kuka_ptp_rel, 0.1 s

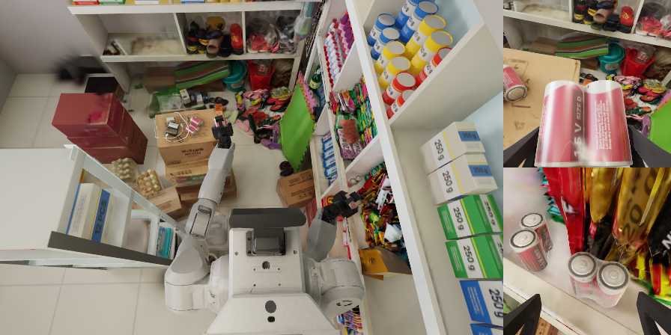R joints 23 9 -19 122 -20 -29 -46, 361 -480 108, 42 -77 -48, -88 -48 0, 78. L joints 28 8 -21 -63 32 19 -30, 833 183 84, 88 18 -45, 24 -97 7, 67. Camera 16 44 1358, 39 -2 -92, -3 -100 1

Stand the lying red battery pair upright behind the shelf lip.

R: PTP_REL {A1 1.17, A2 -0.83, A3 0.20, A4 0.79, A5 -0.35, A6 -0.50, A7 1.69}
R: GRIP(80.1)
L: PTP_REL {A1 -1.09, A2 0.59, A3 -1.11, A4 -1.30, A5 -1.00, A6 -1.41, A7 0.55}
L: GRIP(52.5)
